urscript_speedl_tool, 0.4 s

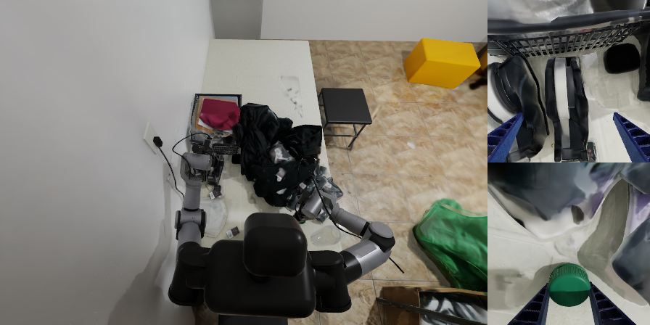R 323 1233 250, 0 100 0, 97 0 23, 42. L -184 1079 545, 10 86 49, 98 -1 -18, 103. Camera 1252, 0 90 44, 100 0 0

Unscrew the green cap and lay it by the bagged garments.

speedl(in_tool([0.001, 0.001, 0.001, 0.00, 0.00, 0.00]), a=5) # right
rq_move(161) # right
speedl(in_tool([0.000, 0.000, 0.000, 0.00, 0.00, 0.00]), a=5) # left
rq_move(4) # left
